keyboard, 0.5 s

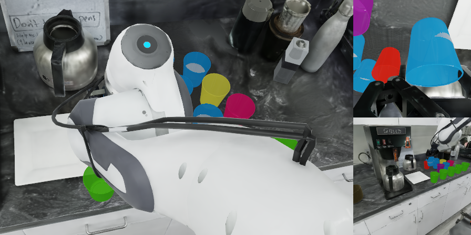R -25 678 477, -12 92 38, -95 0 -32, 73. Camera 854, 13 83 54, 99 -15 0

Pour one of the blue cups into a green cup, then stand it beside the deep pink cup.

> a17 f1 s68 k4 e16 l1 x39
